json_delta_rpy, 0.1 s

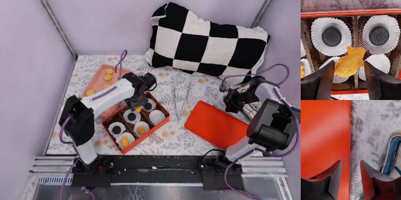R 290 -388 73, 28 42 -86, 84 -54 2, 34. L 279 96 111, 31 20 -93, 59 -81 2, 47. Camera -123 11 857, 51 2 -86, 1 -100 -2

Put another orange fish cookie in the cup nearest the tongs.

{"left": {"position": {"x": -1.2, "y": -8.6, "z": -0.8}, "rotation": {"roll": -0.1, "pitch": -0.2, "yaw": -0.1}, "grip": 0.45}}
